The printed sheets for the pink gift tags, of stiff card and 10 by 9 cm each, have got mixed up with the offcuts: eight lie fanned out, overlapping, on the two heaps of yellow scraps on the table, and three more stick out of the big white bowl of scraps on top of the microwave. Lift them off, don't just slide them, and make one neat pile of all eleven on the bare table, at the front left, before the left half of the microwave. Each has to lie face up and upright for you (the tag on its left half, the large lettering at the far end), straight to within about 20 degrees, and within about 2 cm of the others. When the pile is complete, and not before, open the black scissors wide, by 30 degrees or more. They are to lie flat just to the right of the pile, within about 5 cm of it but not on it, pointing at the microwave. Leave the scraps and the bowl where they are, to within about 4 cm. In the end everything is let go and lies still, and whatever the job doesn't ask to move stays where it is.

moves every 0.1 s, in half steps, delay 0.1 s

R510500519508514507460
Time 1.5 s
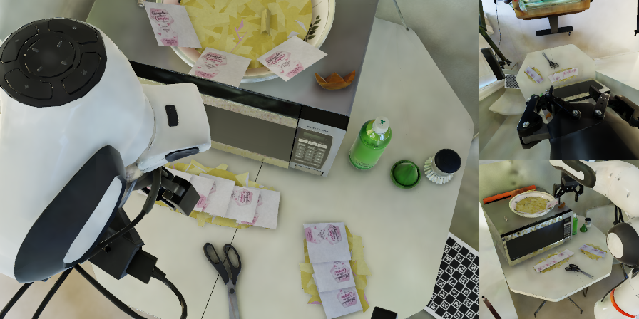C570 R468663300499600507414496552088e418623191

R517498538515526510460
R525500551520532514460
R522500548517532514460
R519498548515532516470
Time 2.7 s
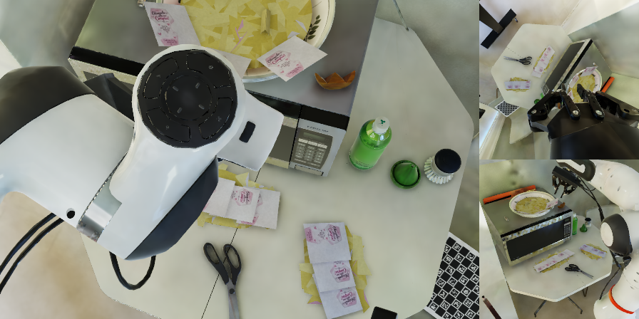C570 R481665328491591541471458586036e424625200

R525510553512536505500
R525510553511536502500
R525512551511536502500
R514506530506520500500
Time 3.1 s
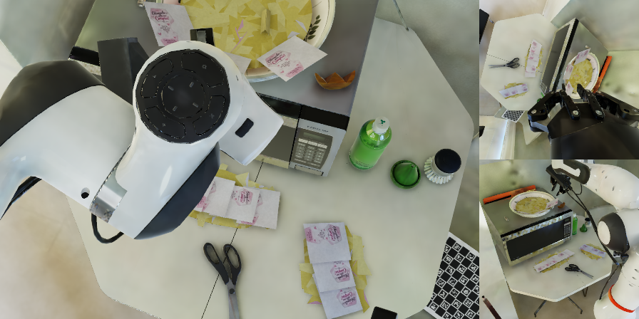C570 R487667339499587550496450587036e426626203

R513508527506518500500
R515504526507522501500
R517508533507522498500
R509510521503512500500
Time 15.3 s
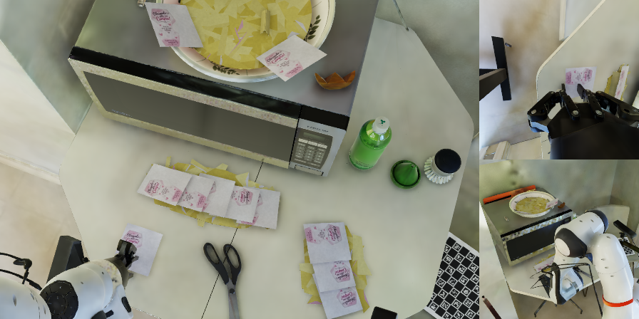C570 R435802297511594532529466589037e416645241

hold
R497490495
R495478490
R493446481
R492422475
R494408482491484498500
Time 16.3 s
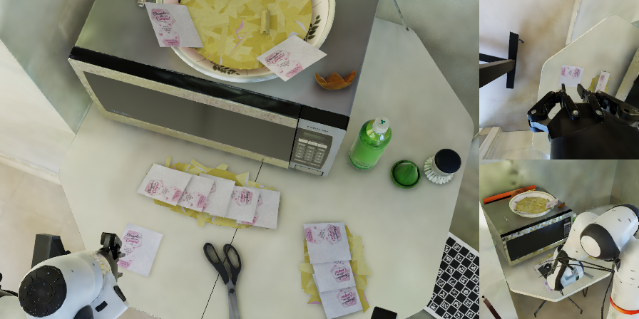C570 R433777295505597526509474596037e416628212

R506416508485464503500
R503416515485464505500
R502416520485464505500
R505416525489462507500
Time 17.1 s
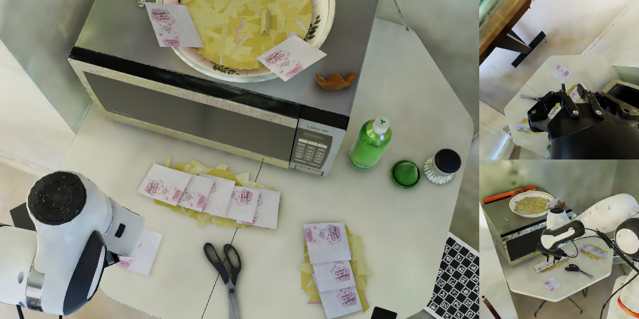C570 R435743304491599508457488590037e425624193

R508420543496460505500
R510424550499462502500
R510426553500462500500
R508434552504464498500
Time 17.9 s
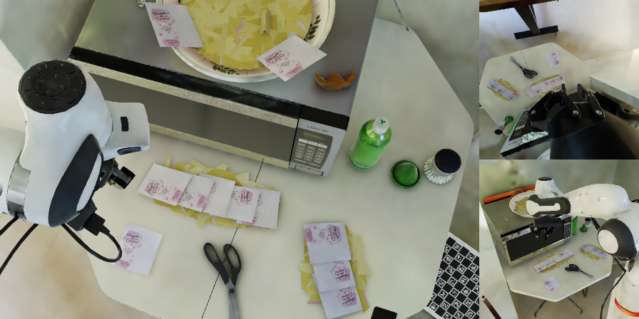C570 R439714324490599506417488555037e420625204

R510456553508472491500
R511458554508470488500
R512462557506470487500
R512466560507472485500
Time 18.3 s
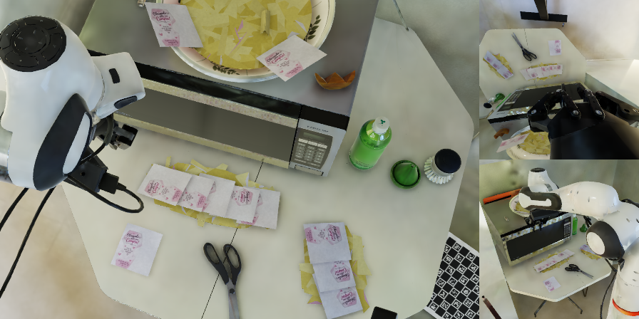C570 R441705335496599511407493535037e417627211

R515466563509472484500
R512470563510472482500
R515474563510472479500
R514478567510472477500
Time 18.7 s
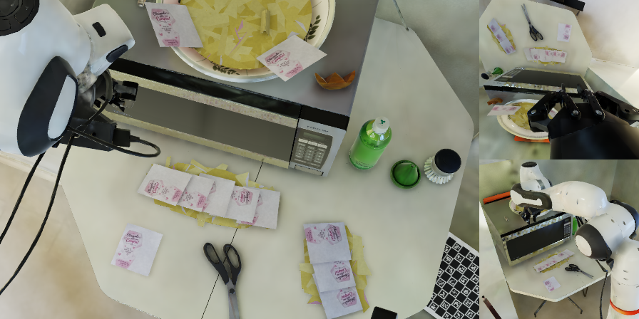C570 R444699348506598518401503515037e414630218

R515480568509472474500
R515482568511472472500
R516486567511474472500
R516490564509476471500
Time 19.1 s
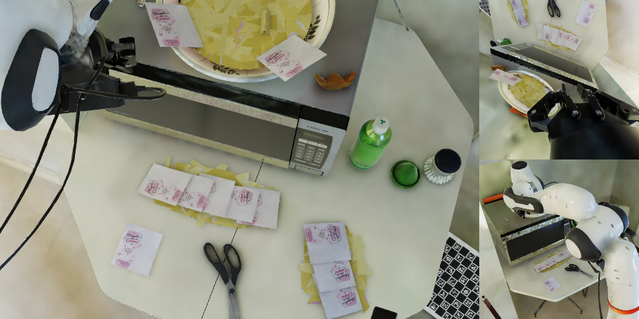C570 R447695362520594528403522495037e411634225

R515492566508476470500
R506496539504486483500
R508496533503490484500
R511492533503488481500
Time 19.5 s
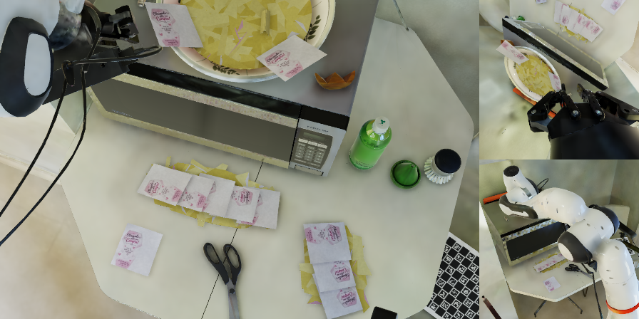C570 R449694372531588535409539483037e409638231

R508496543504486480500
R502506525502492489500
R506498518502494491500
R505494515501494490500
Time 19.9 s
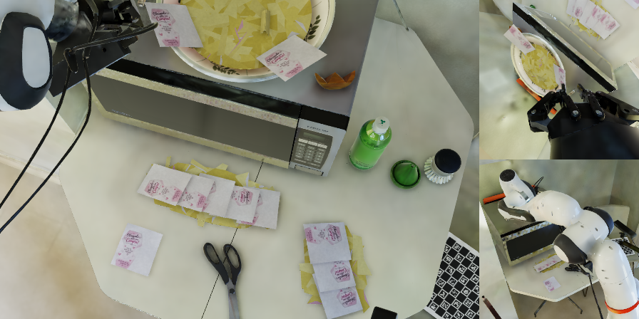C570 R451694379538583540416549478037e408640234

R504500520502494489500
R504502520502496491500
R504498517502496491500
R504496514502496491500
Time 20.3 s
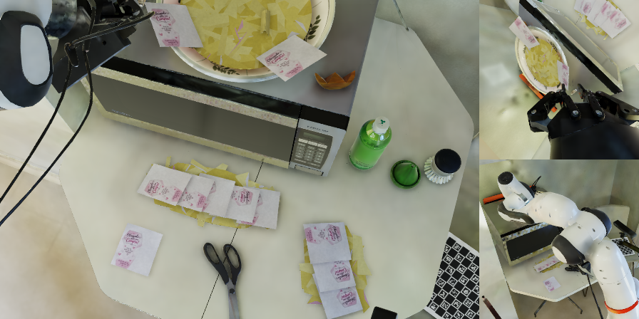C570 R452694382542580543420555475037e407641236

R503500515502496491500
R502502513501496493500
R502500507
hold
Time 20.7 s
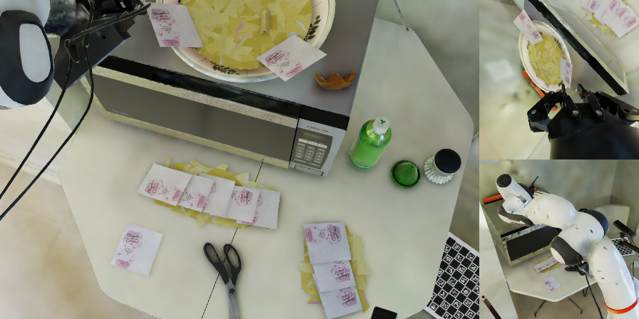C570 R452694385544578544424559473037e406643237

hold
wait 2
R512508495497498500500
R526518491494496500500
R530542505
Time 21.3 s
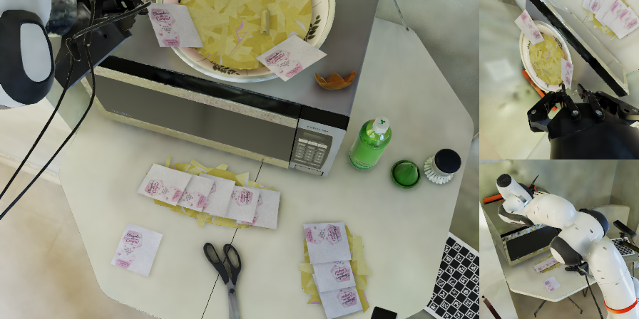C570 R454694384545578544424559472037e407643238

R523556522
R507544522
R509530521
R513520516
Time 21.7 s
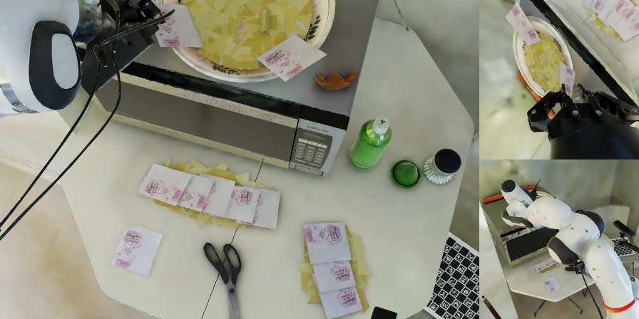C570 R458704387544579543425559470037e408647242

R515528516
R513526516
R498506506502500501464
R493496499502500501464
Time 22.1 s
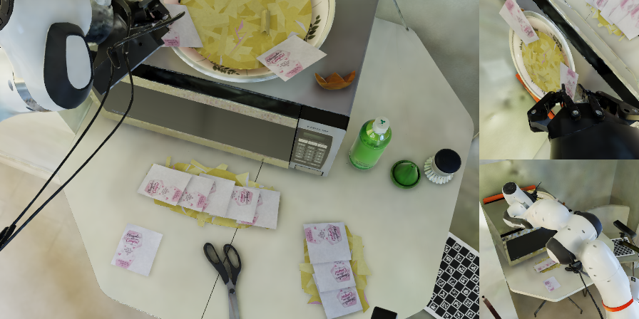C570 R461708390544579543425559471036e409649245

R497494497500500500466
R503492500500500500476
R513482503500500500486
R517476504500500500494
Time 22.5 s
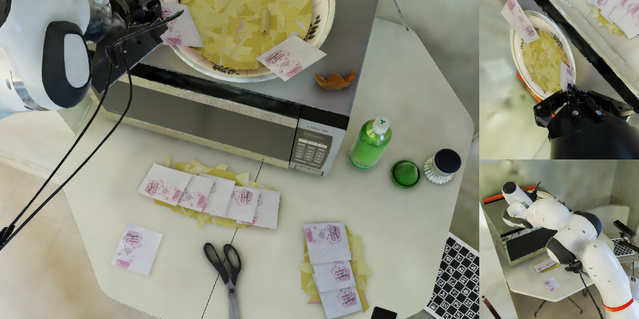C570 R461706390544578544425559471005e409649244

R516466506
R515452507
R492428501
R465420489
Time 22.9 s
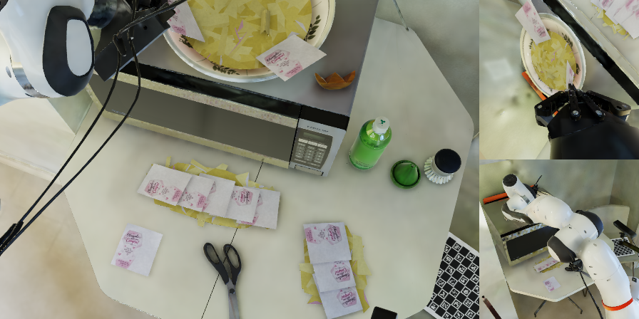C570 R464697391545578544425559471002e411649245

R464454487
R488486492
R513510500
R505504504
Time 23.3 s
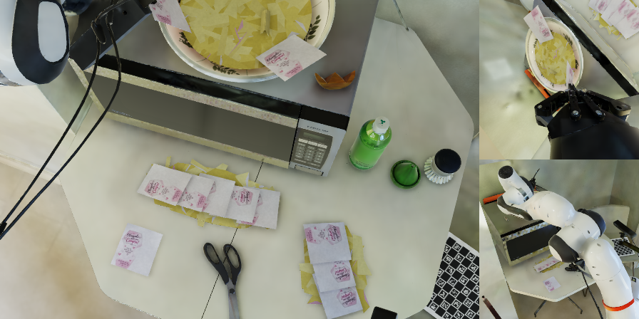C570 R460689389544579543424559471002e411647243

R496496499
R498498499
hold
hold
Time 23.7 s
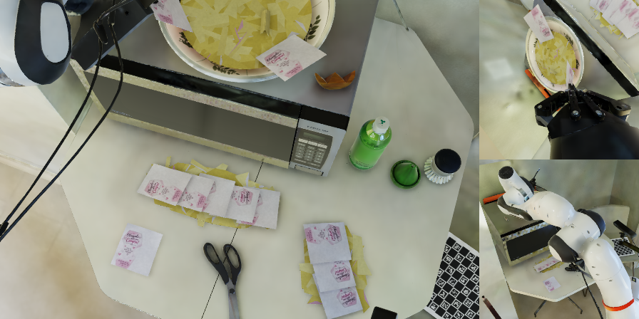C570 R460689389544578544425559471002e411647243

hold
hold
R491494474501500508499
R483488446501500514499
R477484425501498517499
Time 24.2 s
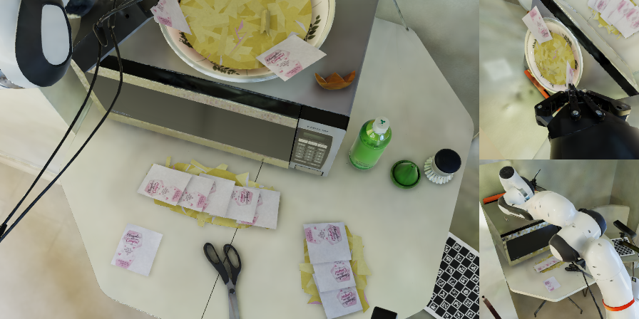C570 R459689387542580544423557471002e411645240

R477486428501498514499
R479496435501500514499
R479498435501500514499
R479496429501500514499
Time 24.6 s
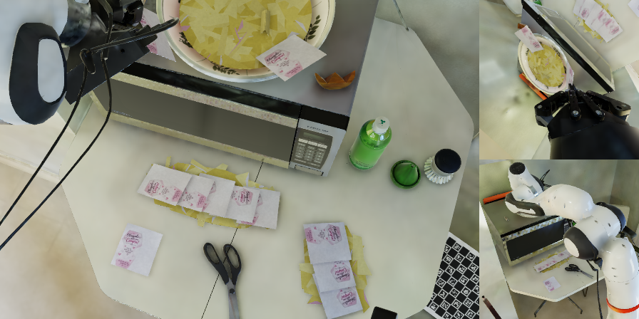C570 R455686373533583545417548472002e413634225

R479500429502500513499
R479506432502500513499
R479510432502502513499
R481512433500502513499
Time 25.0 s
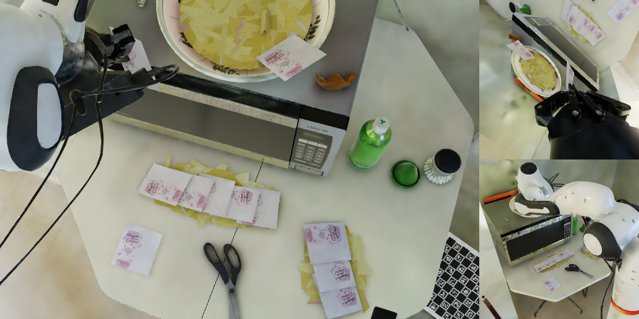C570 R450686359525586545413540472002e417627210

R479514432501502511499
R481522436501504511499
R481528436499504510499
R483534440498504509499
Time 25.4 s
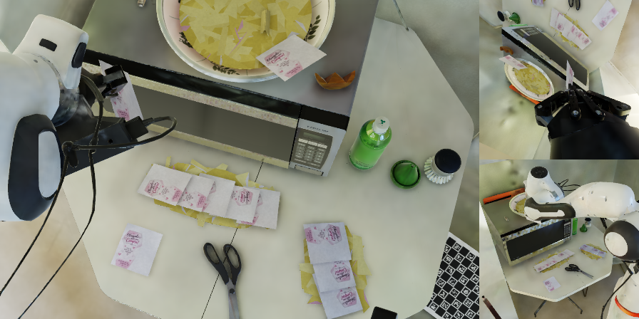C570 R446689345518587545409532474002e421624197

R483534443499504507499
R483542446499506507499
R485546447499506507499
R488550453498508506499
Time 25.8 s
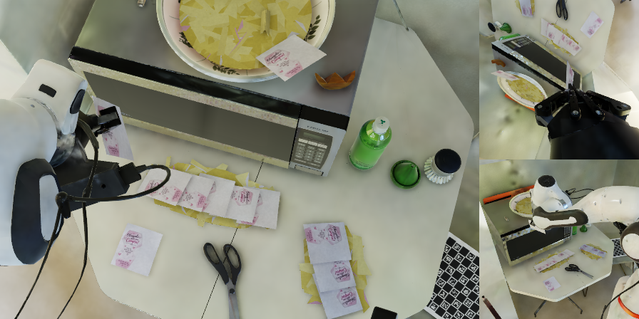C570 R442697333515589543406527477002e424623188

R487552454499508504499
R487554460497508503499
R489556461497508503499
R492558467497510503499
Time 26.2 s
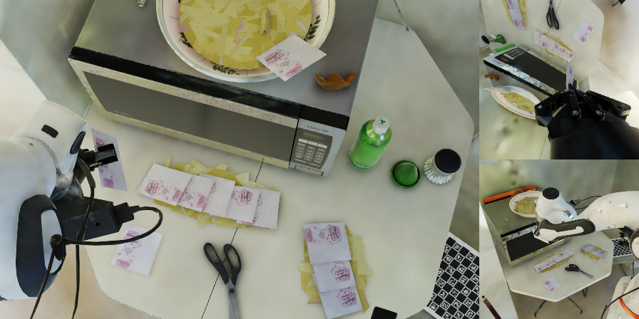C570 R439708324514590540404523482002e425623182

R490560468497510500499
R492562469496510499499
R492562472496512499499
R495564478497514497499
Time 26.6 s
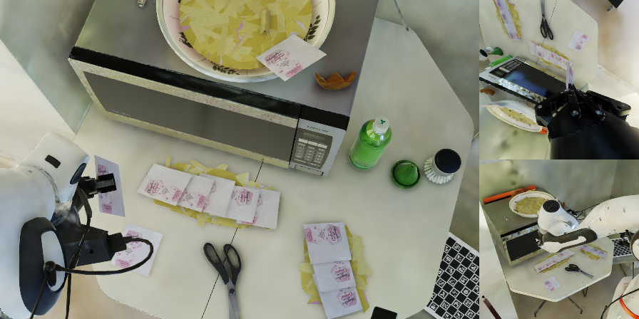C570 R437721317517592537403522488002e424623182

R496568480495514496499
R496568483497514495499
R497566485497514495499
R497566485495514493499
